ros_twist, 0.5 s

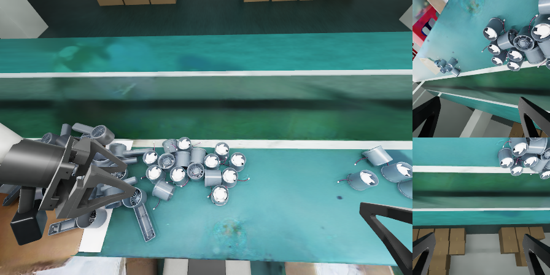R 279 -241 388, 58 6 -81, -4 100 5, 89. L 333 131 310, 5 -67 -74, 66 58 -48, 78. Camera 259 -25 581, 50 4 -87, 2 -100 -3

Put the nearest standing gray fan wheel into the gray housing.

right_twist: {linear: {x: 0.000, y: 0.000, z: 0.000}, angular: {x: 0.00, y: 0.00, z: 0.00}}
right_gripper: {position: 0.089}
left_twist: {linear: {x: 0.012, y: -0.074, z: -0.033}, angular: {x: 0.26, y: 0.05, z: -0.11}}
left_gripper: {position: 0.078}
